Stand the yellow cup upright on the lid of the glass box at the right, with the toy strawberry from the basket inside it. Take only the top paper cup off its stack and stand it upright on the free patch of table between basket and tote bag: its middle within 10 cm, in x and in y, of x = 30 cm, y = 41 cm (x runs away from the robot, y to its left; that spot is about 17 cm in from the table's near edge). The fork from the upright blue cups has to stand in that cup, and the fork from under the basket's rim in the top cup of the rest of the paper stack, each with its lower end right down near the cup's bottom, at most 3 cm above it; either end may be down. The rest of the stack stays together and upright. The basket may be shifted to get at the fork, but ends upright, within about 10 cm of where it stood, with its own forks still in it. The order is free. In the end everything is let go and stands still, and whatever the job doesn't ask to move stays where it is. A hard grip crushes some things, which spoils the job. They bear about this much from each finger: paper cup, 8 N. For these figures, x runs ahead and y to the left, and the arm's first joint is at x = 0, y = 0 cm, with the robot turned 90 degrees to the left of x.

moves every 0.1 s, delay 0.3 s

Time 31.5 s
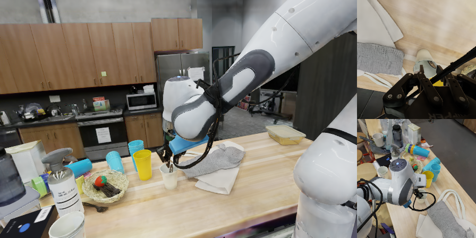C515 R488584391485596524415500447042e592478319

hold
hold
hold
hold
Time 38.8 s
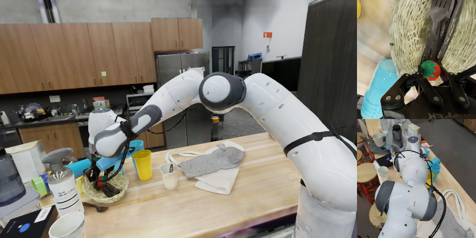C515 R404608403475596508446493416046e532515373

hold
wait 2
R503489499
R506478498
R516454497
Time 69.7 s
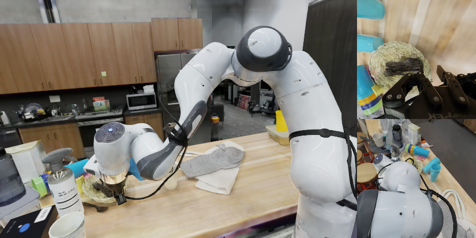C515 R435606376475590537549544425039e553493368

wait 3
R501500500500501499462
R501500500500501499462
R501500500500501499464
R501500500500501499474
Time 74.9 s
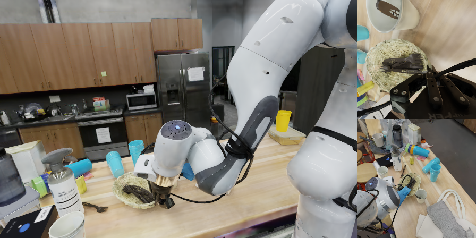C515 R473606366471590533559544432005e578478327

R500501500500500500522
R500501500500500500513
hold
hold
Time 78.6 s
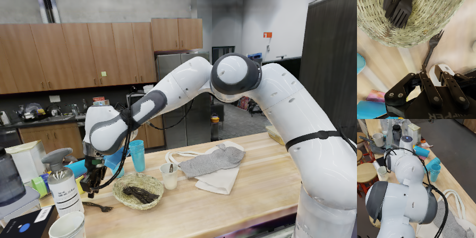C515 R410603377476597490494488401029e539506370

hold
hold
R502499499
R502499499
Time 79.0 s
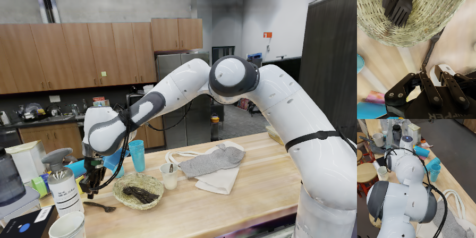C515 R409603378477597489494488401029e538507370

R502499499
R502499499
R502499499
R502499499
R502499499
R502499499
R502499499
R502499499
R502499500
R502500500
R502500500
R504502498504506499500
R506503497507511498500
R508505495511517498500
R507505494513519498500
R507505494514521499500
R506505495514521499500
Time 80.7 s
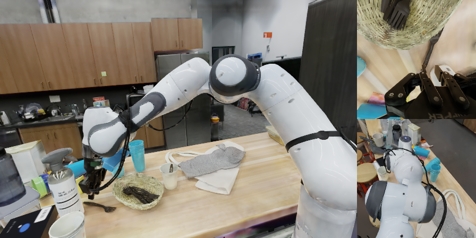C515 R411604377478597493488491401029e537506369

R505506497513521499500
R504507499513521499500
R504510501509515499500
R502512502506509500500
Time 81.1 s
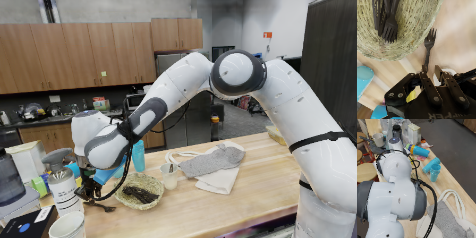C515 R413606374482598510469504405029e536503361

R501512504503505500500
R500512505502503500500
R497512504
R495514502
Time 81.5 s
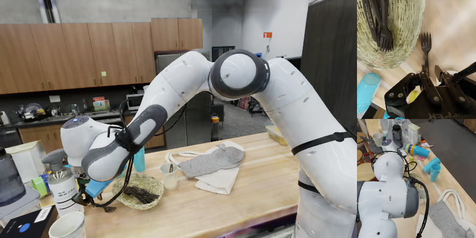C515 R414608374485597521456513411029e535503357

R493515500
R493515499
R492513499
R491510498
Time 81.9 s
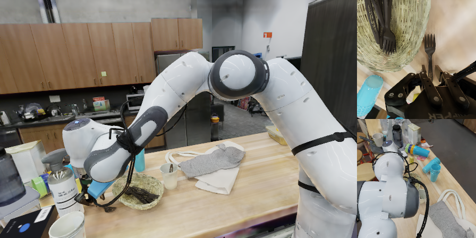C515 R415610375486597522455514412029e534503357

R491508498
R490507498
R491507498
R492507499
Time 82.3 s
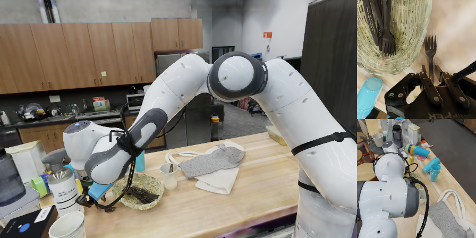C515 R416611376487597522455514412029e534504357

R493505500
R495502501
R495500501
R497498501
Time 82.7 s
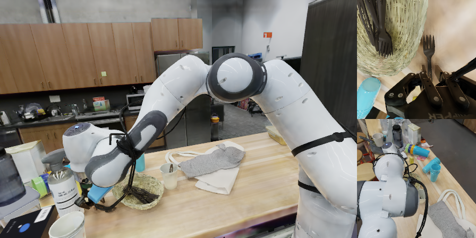C515 R415613375486596522455514412029e533504357

R498498501
hold
hold
hold
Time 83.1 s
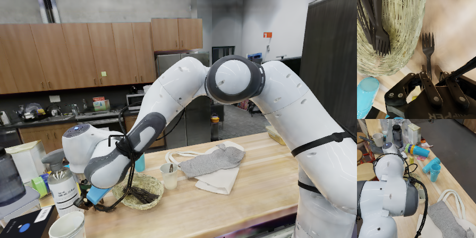C515 R413613375485596522455513412029e532505357

R502501500
hold
hold
hold
hold
hold
hold
hold
R501501500
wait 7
R500513499500499500472
R500514499500499500472
R500513499500500501475
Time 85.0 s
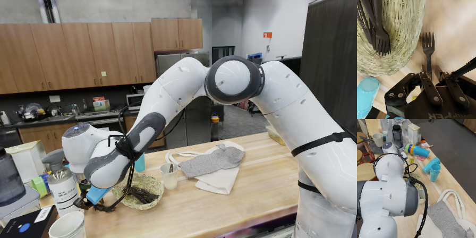C515 R413613375485596522454513412029e532505357

R500512501500500500484
R501512502499501500491
R501512502499501500491
R501512502499501500491
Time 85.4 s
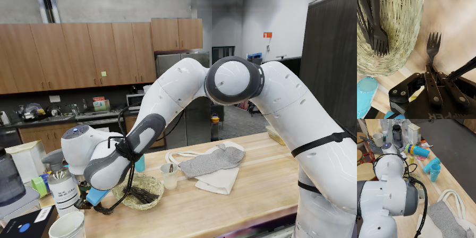C515 R413614375485596523455514412010e532506356

R501512502
R501512502
R501512502
R501512502
R501512502
R501512502
R501512502
R501512502
R500500500500500500491
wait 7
R502490498
R503480495
R506464491
R509450488
R521440488496498497491
R533436488491495494491
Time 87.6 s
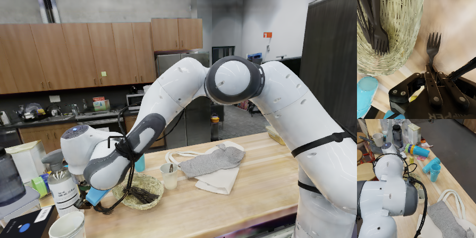C515 R413613374485596523456514412010e533505356

R553438492483490489491
R570442497477485485491
R566455501483476483491
R554465503491468483491
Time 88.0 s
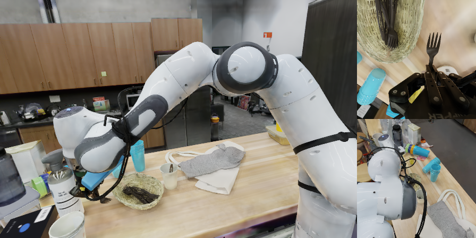C515 R417597372488597520458513410010e538499354

R537476498498462484491
R524481492500459484491
R513481493503457485491
R506480496504457485491
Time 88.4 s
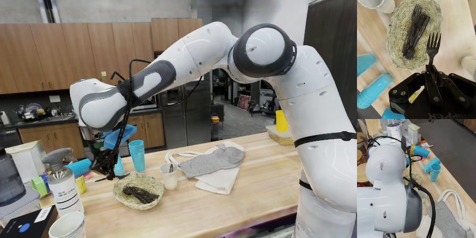C515 R434583375504600506482506402010e547492356

R498481495505456485491
R493482494504456484491
R487484492504457484491
R482485490504457484491
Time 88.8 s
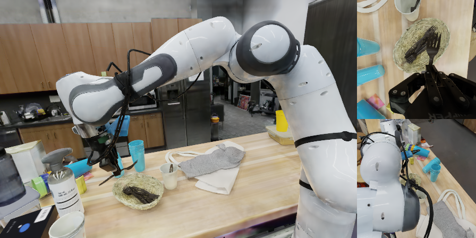C515 R441577373517597515527510404010e547492354

R476487487504457485491
R472488484504457484491
R469487474510459486491
R466487464516462488491
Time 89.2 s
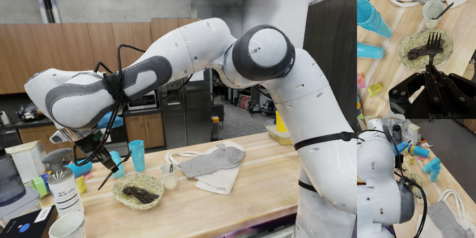C515 R439572371524592531567508426010e542495351

R463487453521463491491
R460488447524464492491
R461491448523466493491
R462494453522469493491
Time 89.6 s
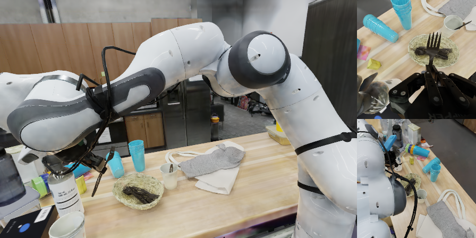C515 R431568364519583553592504461010e536499345

R470497466516477494491
R476498478512483495491
R484498491506490497491
R489497498502495498491
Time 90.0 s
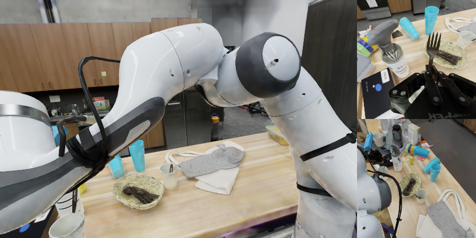C515 R421566346501565576600503496010e532502335

R492497502
R493497501
R494499500
R495500499
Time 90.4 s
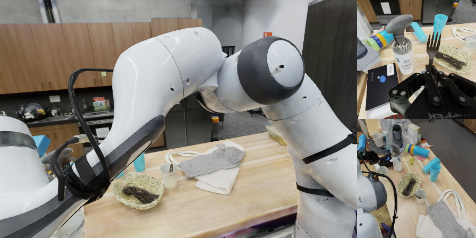C515 R418566342494558581600500507010e530504331

R495501498
R496501498
R497501498
R498501498
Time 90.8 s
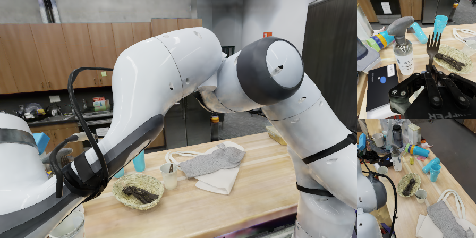C515 R417565343494559581600500507010e530504331

R498501498
R499500498
R499500499
hold
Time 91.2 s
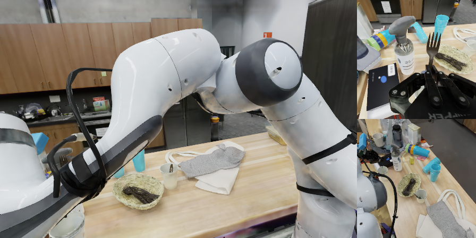C515 R416565343494559581600499507010e530505331

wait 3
R500510500
R501520499
R501534498
R502541497
R503538498
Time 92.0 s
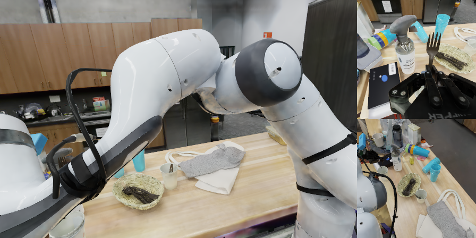C515 R416566342494559580600500508010e529505331

R504534499
R505527499
R505521500502501502491
R505517500502501502491
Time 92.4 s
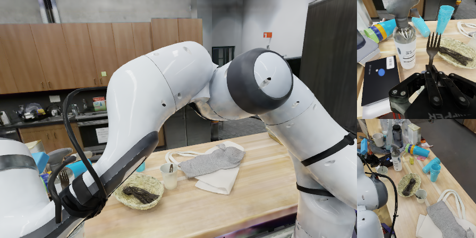C515 R415577341494560579600498509010e527509331

R505514500502501502491
R505510501502501502491
R505509501502501503491
R505509501502501503491
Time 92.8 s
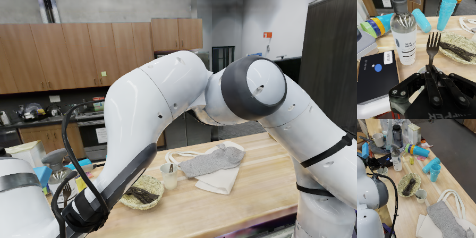C515 R415584340494561579600498509010e525511331

R506509501502501502491
R506510501502501502491
R506508501502501502491
R505505501502501502491
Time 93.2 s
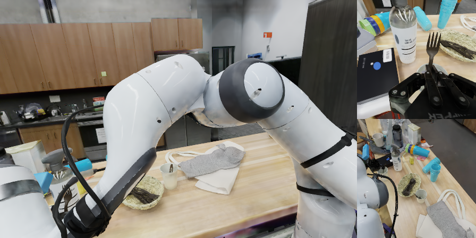C515 R415587340494561579600498509010e524512331

R505502502502501502491
R505501502502501502491
R505500502502501503491
R505500502502501503491
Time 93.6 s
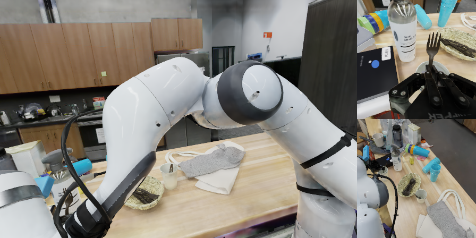C515 R415589339494561579600498509010e524513331

R505500502
R505498501
R504496501
R503495501
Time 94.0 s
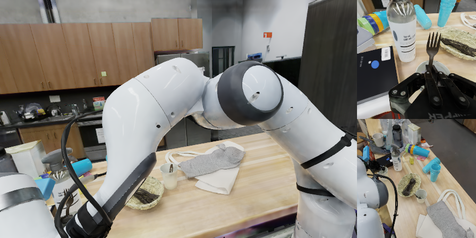C515 R415590340494560580600499508010e524513331

R502496501
R501498501
hold
hold
